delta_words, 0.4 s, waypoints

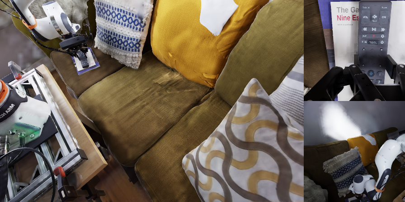R -577 694 759, -1 99 -11, -90 -6 -42, 45. Camera 893, -12 87 48, 99 13 0

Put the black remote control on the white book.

R left 2 away 1 ccw 1 tipleft 1 close 40
